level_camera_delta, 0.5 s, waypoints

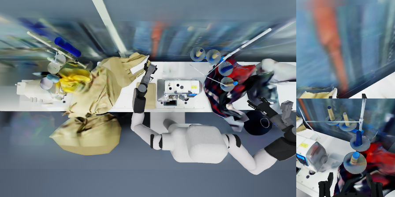R 705 825 54, -31 58 75, 93 3 37, 70. L 28 964 339, 27 45 85, 91 15 -38, 65. Camera 1265, 0 100 8, 100 0 0

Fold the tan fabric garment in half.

L457527455471539536492
